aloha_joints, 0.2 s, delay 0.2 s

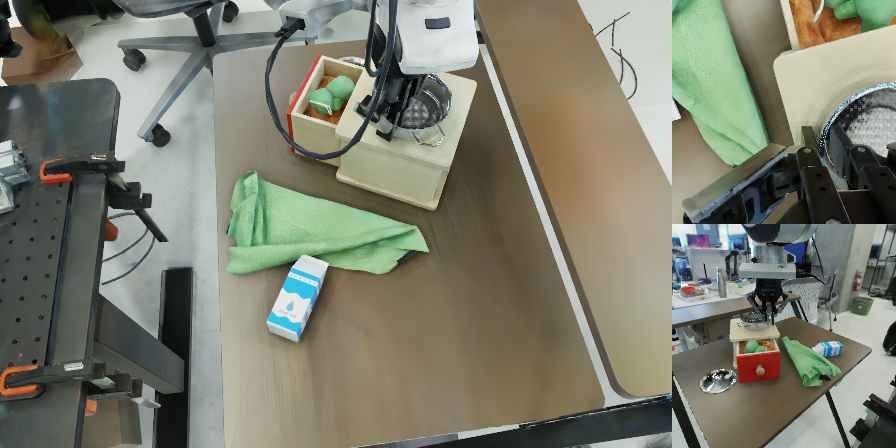R joints 16 50 -6 -80 5 129 49, 704 149 130, -4 -1 -100, 63 78 -3, 17. Camera 613 -237 624, 3 46 -89, 100 -6 0
[0.286, 0.872, -0.106, -1.398, 0.080, 2.244, 0.850, 0.20]

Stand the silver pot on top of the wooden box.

[0.294, 0.869, -0.108, -1.410, 0.084, 2.291, 0.854, 0.43]
